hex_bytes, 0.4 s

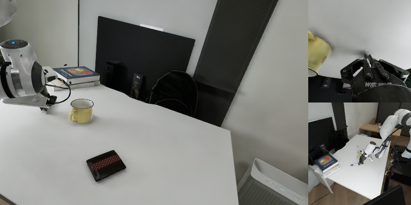R -429 453 678, -6 91 42, -99 0 -15, 14. Camera 478, 9 43 90, 98 -20 0

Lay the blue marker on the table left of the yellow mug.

7F67FE8137FB7FA7F66E3
